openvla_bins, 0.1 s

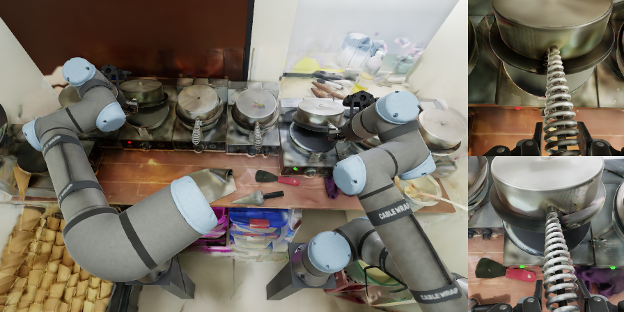R 355 -57 844, -1 16 99, 100 2 1, 36. L -402 -166 944, 0 17 99, 100 2 0, 36. Camera 1018, 2 -57 -82

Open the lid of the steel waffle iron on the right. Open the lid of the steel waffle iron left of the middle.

128 118 125 128 128 128 73 128 118 124 129 128 128 75
